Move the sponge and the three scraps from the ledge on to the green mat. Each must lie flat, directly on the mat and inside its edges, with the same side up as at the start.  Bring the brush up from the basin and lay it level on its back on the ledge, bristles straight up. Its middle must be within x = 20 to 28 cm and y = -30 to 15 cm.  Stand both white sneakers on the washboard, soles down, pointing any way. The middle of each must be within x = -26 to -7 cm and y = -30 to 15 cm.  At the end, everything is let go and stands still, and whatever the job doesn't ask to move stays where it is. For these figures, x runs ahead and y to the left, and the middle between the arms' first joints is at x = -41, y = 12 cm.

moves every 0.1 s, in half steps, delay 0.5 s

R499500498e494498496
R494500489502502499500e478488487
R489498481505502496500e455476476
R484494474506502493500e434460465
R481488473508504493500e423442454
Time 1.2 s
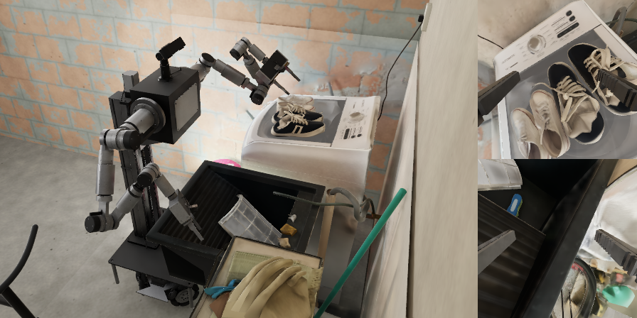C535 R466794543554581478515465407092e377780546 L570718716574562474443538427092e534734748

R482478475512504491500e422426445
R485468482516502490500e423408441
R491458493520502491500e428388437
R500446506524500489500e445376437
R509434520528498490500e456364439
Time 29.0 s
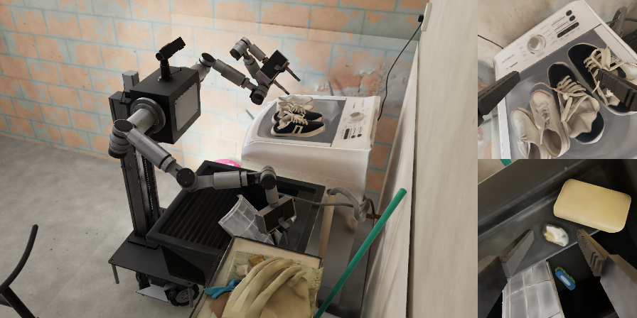C535 R545803534521595477424501435050e460729543 L570718716574562474443538427092e534734748

hold
hold
R500502500
R500504500
R503506501
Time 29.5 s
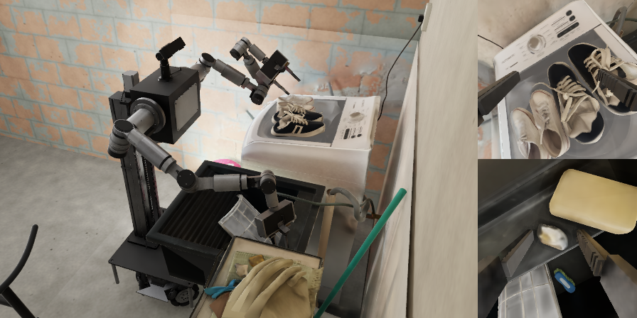C535 R544807534521595477424501435050e459731543 L570718716574562474443538427092e534734748

R503506501
R501506502500498500495
R503508501500498500495
R503504501500500500494
R503500501500500500494
R500504500500500500494
R498500501500500500494
R500502500500500500494
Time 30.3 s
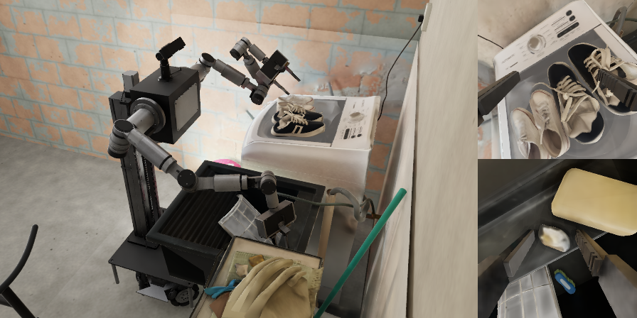C535 R545808534521595477424501435047e460731544 L570718716574562474443538427092e534734748

R500502500500500500494
R500500500500500500494
R498500501500500500494
R499502503500500500494
R501502502500500500494
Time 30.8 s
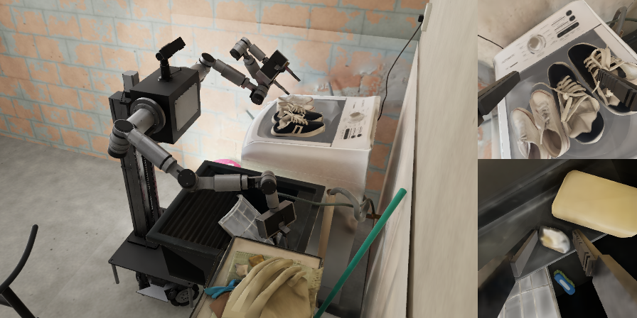C535 R545808534521595477425500434040e460731544 L570718716574562474443538427092e534734748

R500500500500500500494
R500500500500500500494
R500500500500500500495
R500500500500500500507
R500490500
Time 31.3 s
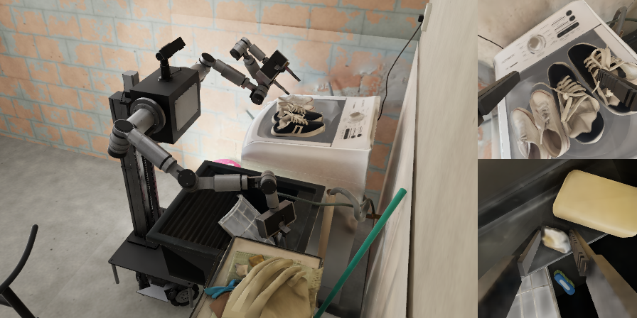C535 R545808534521595476425500434032e460731544 L570718716574562474443538427092e534734748

R500478500
R500474500
R500474500
R500484500
R500496500
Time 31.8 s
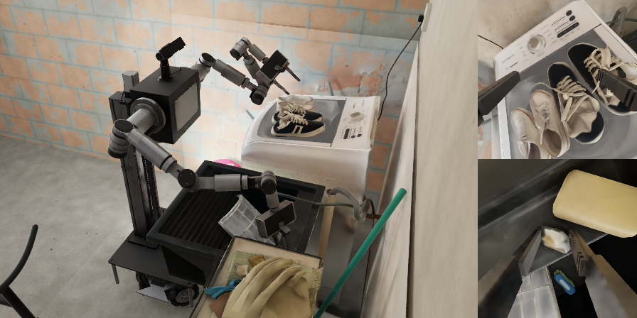C535 R545808534521595477425500434032e460730544 L570718716574562474443538427092e534734748

hold
hold
R498444467497498499500e494474477
R486324399493492494500e471418427
R459242359490486491500e443378397
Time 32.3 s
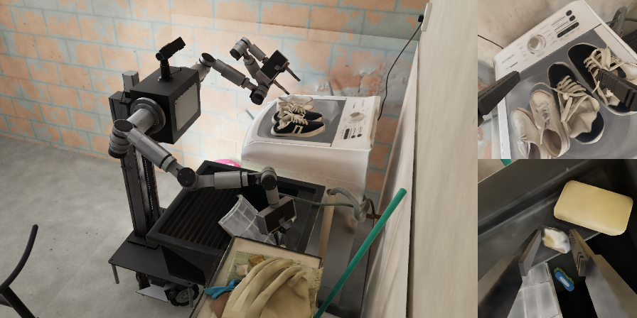C535 R545803534521595477425500434032e460727542 L570718716574562474443538427092e534734748

R452288392491488493500e445400420
R472408453497496497500e471456466
R493484492
hold
hold
hold
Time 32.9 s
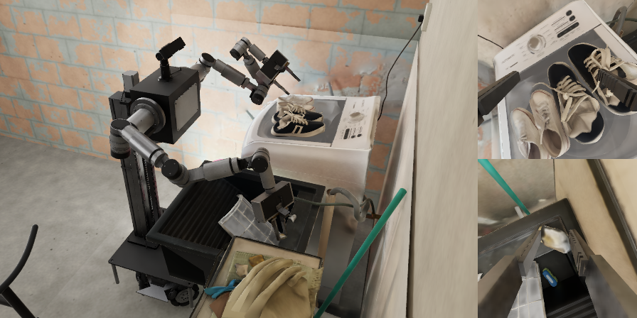C535 R540767515526593474430500429032e454713530 L570718716574562474443538427092e534734748

R491498486e487500488
R462498454500498500500e458494460
R424502421501496502500e420488431
R395508411501496504500e395484421
R377516421507498506500e385484429
R384520440509500507500e395486445
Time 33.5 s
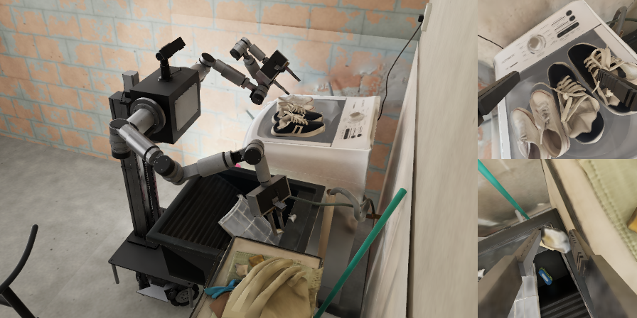C535 R537760511527593474431500428032e449708525 L570718716574562474443538427092e534734748

R423516469506500504500e431492470
R468504488e470496488
R494500496
R500500500
hold
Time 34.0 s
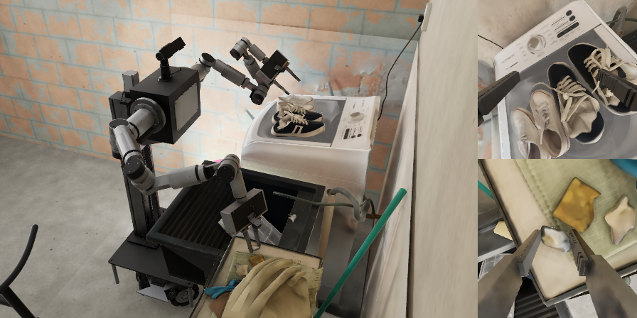C535 R513763493524595478433500426032e429705511 L570718716574562474443538427092e534734748

hold
R502506499
R503514497
R503516497
R501514497
R501508497500500500514
R500502500500500500511
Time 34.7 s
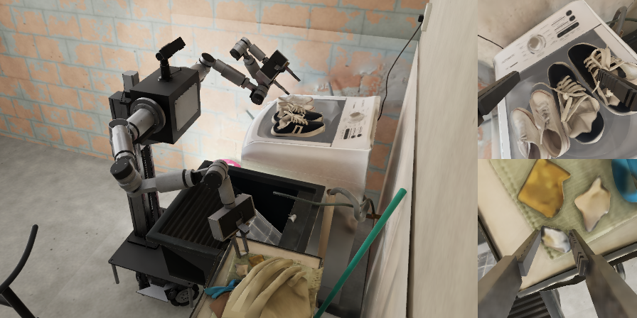C535 R506764490524595479433500426032e420704507 L570718716574562474443538427092e534734748

R500500500500500500505
hold
hold
hold
R498490501
